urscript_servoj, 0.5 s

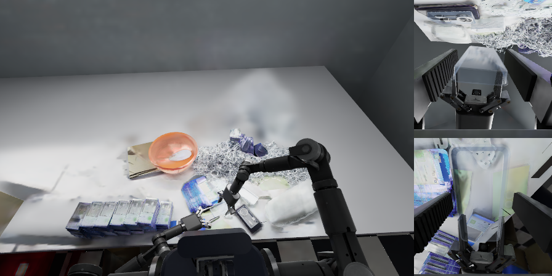R joints 14 91 -44 -81 126 40 125, 414 -91 132, -1 23 -97, -90 -43 -9, 73. L joints -81 -77 148 -111 -13 19 -166, 396 -44 119, 44 -87 -22, 89 45 -1, 58. Camera -88 20 1280, 67 -3 -74, -6 -100 -1
servoj([0.2488, 1.5958, -0.7608, -1.4067, 2.1978, 0.6999, 2.1736]) # right
rq_move(7) # right
servoj([-1.4105, -1.3479, 2.5873, -1.9400, -0.2321, 0.3260, -2.8924]) # left
rq_move(58) # left

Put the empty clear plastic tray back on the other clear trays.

servoj([0.2418, 1.6001, -0.7632, -1.4009, 2.1954, 0.6983, 2.1733]) # right
rq_move(20) # right
rq_move(111) # left
